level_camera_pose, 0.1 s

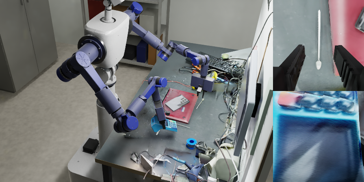R 161 1172 1365, 26 95 -18, 4 -19 -98, 73. L 442 1181 1676, 0 100 1, -85 0 52, 30. Base. Head 0 58. Camera 1272, 0 56 83, 100 0 0
R540793591526595482504481402073 L610795669500600501415500552030 B500500500 E500500

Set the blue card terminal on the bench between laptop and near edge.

R536793606529595489527481406032 L610795669500600501415500552029
